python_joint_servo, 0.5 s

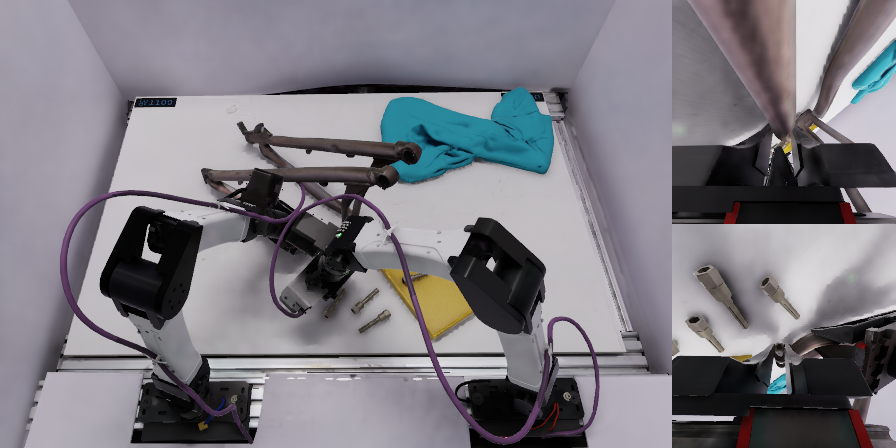R joints 59 115 81 -41 5 -81, 265 38 42, 22 18 -96, 62 74 28, 17. L joints -21 103 53 -10 17 -75, 334 88 29, 34 -45 -83, 65 -52 55, 28. Camera -176 24 953, 51 1 -86, 0 -100 -2
right.servo_j([1.026, 2.003, 1.412, -0.708, 0.086, -1.410])
right.gripper.move(0.017)
left.servo_j([-0.369, 1.801, 0.924, -0.182, 0.295, -1.305])
left.gripper.move(0.028)

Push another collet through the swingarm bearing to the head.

right.servo_j([0.996, 2.010, 1.392, -0.678, 0.137, -1.429])
right.gripper.move(0.000)
left.servo_j([-0.360, 1.806, 0.941, -0.195, 0.289, -1.308])
left.gripper.move(0.000)
